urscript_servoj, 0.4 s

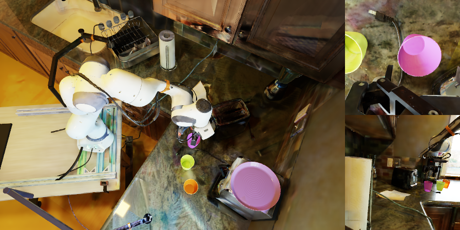R joints -23 8 15 -123 -3 132 13, 555 -83 134, 0 0 -100, 33 94 0, 88. Camera 375 -519 1281, 5 45 -89, 100 -7 2
servoj([-0.3986, 0.1385, 0.2542, -2.1434, -0.0528, 2.2986, 0.2190])
rq_move(0)

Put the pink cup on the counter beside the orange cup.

servoj([-0.3921, 0.2038, 0.2452, -2.1804, -0.0750, 2.3968, 0.2325])
